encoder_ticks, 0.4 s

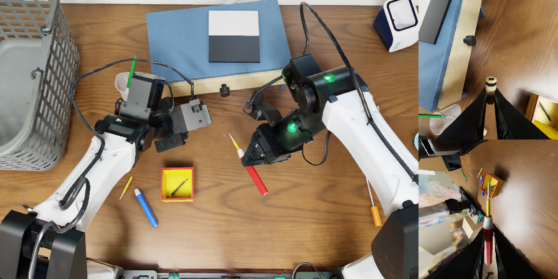R joints 18 99 82 -78 -45 -11, 238 -40 192, -29 64 -71, 36 -61 -70, 14. L joints -17 89 56 -25 19 55, 347 95 123, 40 -44 -81, -91 -30 -28, 13. Camera 33 39 898, 33 0 -94, 0 -100 0
2255,3175,2979,1159,1534,1924,14,1860,3063,2681,1769,2261,2673,13

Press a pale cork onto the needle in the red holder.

2255,3175,2979,1159,1534,1924,0,1866,2991,2558,2052,2457,3006,0
